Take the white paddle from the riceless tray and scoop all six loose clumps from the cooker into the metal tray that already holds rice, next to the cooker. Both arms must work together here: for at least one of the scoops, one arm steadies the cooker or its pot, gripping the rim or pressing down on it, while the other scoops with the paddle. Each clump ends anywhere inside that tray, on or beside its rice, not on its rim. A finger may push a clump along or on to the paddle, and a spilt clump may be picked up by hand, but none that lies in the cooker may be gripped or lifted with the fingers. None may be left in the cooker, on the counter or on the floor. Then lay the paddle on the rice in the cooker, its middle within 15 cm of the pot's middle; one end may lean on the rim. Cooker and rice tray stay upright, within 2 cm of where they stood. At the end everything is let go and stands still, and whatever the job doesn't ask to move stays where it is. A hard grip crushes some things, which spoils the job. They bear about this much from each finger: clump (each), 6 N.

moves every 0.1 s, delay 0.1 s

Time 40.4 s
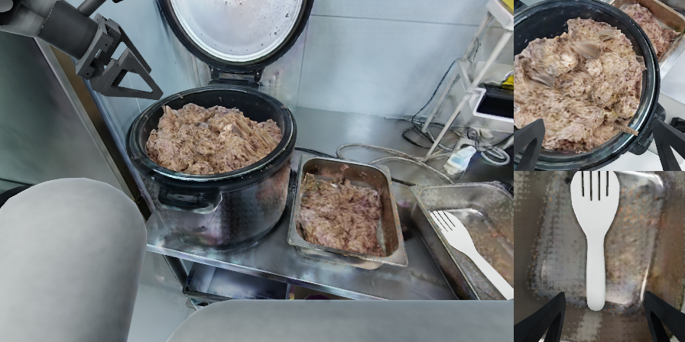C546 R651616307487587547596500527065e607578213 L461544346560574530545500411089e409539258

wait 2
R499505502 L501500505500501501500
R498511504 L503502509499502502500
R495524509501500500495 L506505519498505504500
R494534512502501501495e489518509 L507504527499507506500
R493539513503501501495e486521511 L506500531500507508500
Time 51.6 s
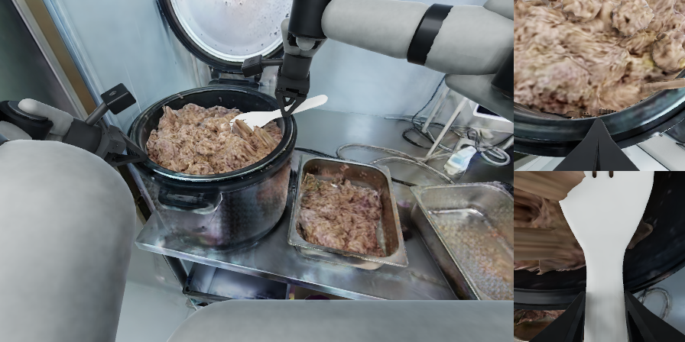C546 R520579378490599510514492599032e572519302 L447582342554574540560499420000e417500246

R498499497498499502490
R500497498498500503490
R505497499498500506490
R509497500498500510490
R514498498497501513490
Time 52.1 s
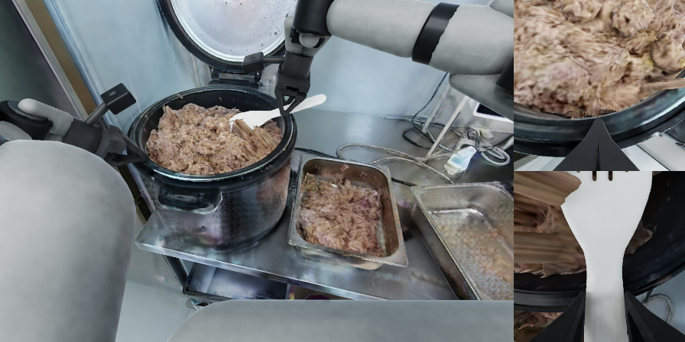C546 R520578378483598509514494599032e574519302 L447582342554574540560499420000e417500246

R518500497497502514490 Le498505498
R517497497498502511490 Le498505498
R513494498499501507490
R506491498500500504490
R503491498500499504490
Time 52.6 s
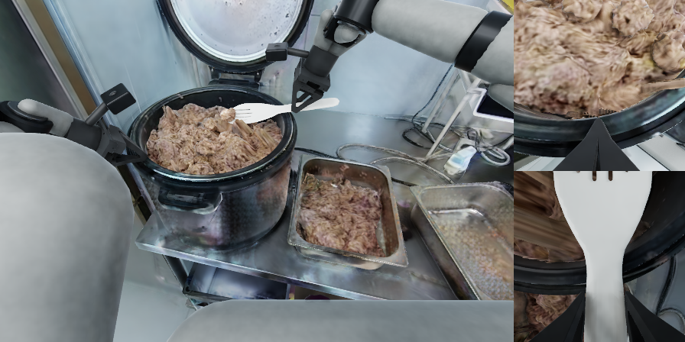C546 R525575378466594507517499599032e585523299 L447582342554574540560500420000e416501245

R504494498500499503490
R505494498500500503490
R505495497499500503490
R504494498500500503490
R504496499
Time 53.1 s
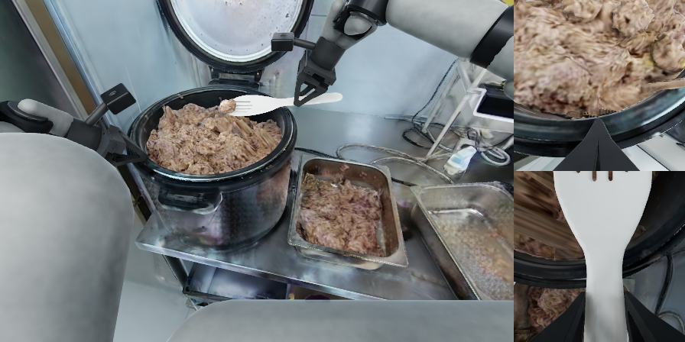C546 R526571377461592508516498599032e588522298 L447582342554574540560500420000e416501245

R502500498
R501501498
R501501499
R501501499
R501501499
R502501499
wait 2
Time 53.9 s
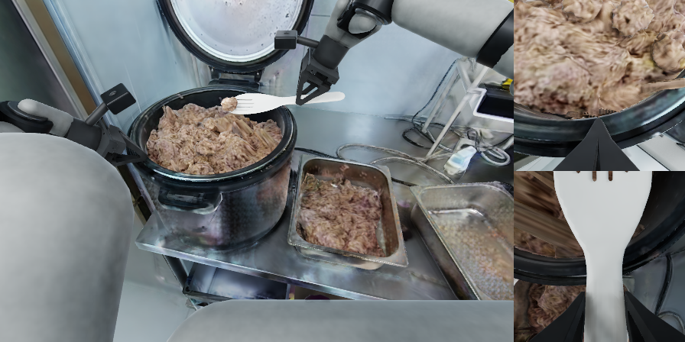C546 R527571377460591508516499599032e589522297 L447582342554574540560500420000e416501245

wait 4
R506500498500500501490
R513500496500501502490
R531501492500503504490
R545501490501504505490
R554502489500505504490
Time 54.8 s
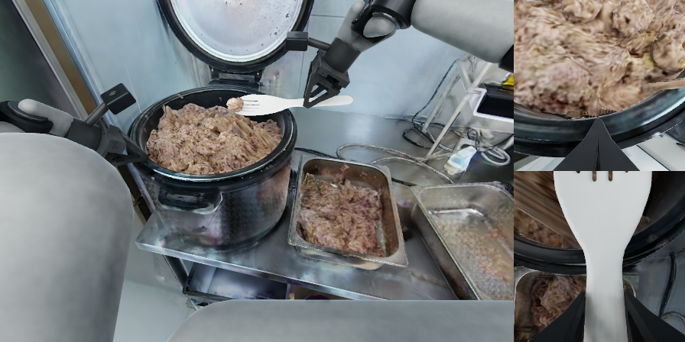C546 R533571374456589508516499599032e595522293 L447582342554574540560500420000e416501245

R555503489500505503490
R552501487501504502490
R552500487501503502490
R555500488500504500490
R556501487499504498490
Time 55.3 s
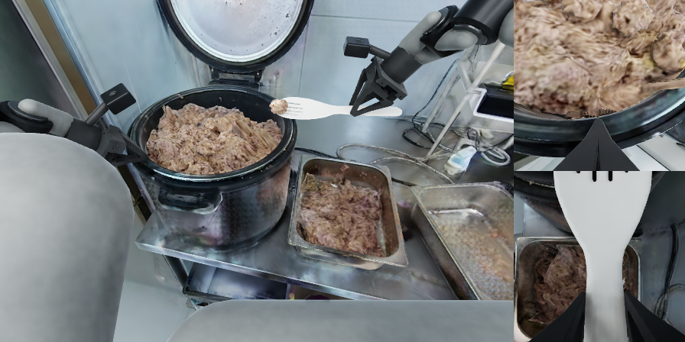C546 R558572367452587511522499598032e610521278 L447582342554574540560500420000e416501245

R553504486499503497490 L500498500
R551507486499503497490 L500495500
R547518487498502496490 L503488502498498499500
R544528487497502495490 L506482504496497498500
R536541490497502494490 L515482511493494495500
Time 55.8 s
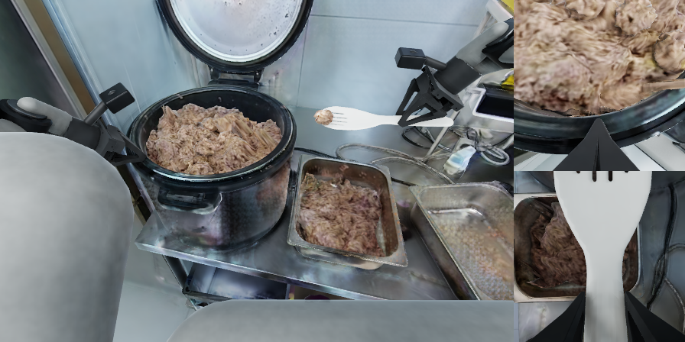C546 R580574362455589513525498597032e616517267 L446582342554575540562498421000e416501245

R530550492497502493490 L524485515491492493500
R521554496498502493490e503522504 L529492516489491492500
R515554498498501494490e502525507 L527495518488490492500
R509552498498501493490 L527496519490491492500
R504547499498500492490 L529497519491492493500
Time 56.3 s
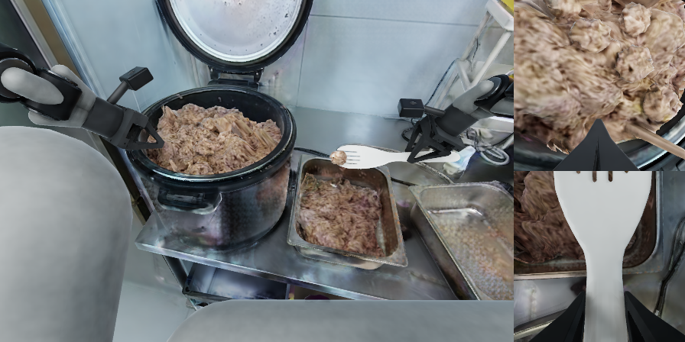C546 R593600358466594510527500596032e618525267 L456578349556576533573475436000e413512253

R500533501497500487490 L525500516494495495500
R498521503496501483490 L523499515498497496500
R489502506496500482490 L513498508
R484489508496499482490 L505496504
R480481510496498482490 L501495502
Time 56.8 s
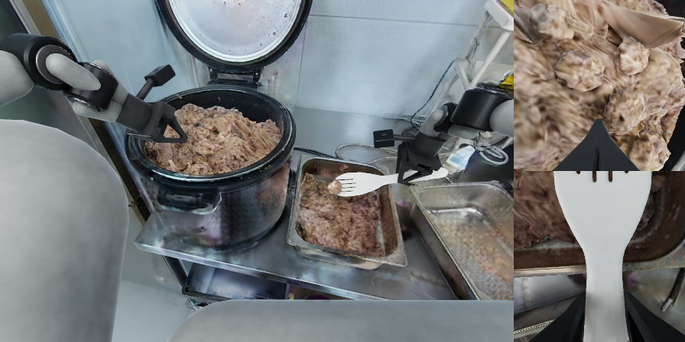C546 R593613357492600502528501596032e613531275 L465580354558575531575465444000e412525263

R480479511497498482490 L500495501
R481479509497499483490 L500495501
R485477509497500483490 L500495501
R487476509497501484490 L501496501
R487477509498500486490
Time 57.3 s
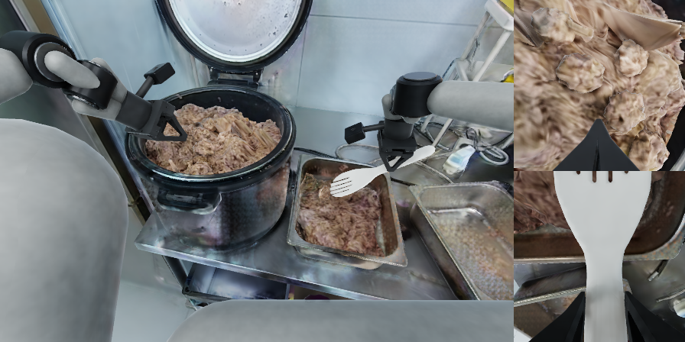C546 R586606359519598494526501597032e604527285 L465579355558575532575465444000e412525263

R495478506500500492490
R503478503
R508467501502501504490e505473488
R509457499503501509490e511468481
R506442504506501513490
